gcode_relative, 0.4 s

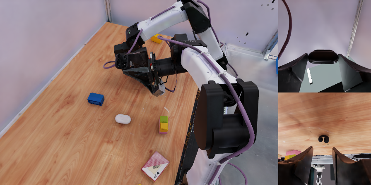R 288 -104 40, -24 7 -97, -25 -97 0, 46. L 316 61 292, 90 37 -24, -38 93 4, 68. Camera 128 441 700, 22 -57 -79, -93 -37 0

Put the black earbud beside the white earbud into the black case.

T1 G91 G1 X-0.6 Y-1.2 Z-12.6 A-0.1 B0.1 C-0.3 S46.8
T2 G91 G1 X0.0 Y0.0 Z0.0 A0.0 B0.0 C0.0 S53.3
